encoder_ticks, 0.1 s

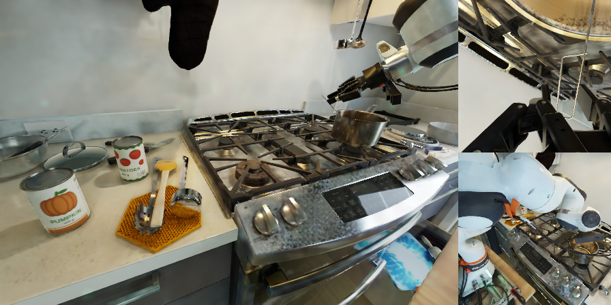R joints -102 40 70 -124 33 159 -121, 582 -302 201, 71 34 -62, -60 76 -27, 35. Camera 168 401 324, 76 -47 -46, -51 -86 4
885,2507,2843,638,2421,3854,674,35

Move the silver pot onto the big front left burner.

839,2394,2861,608,2414,3812,732,36
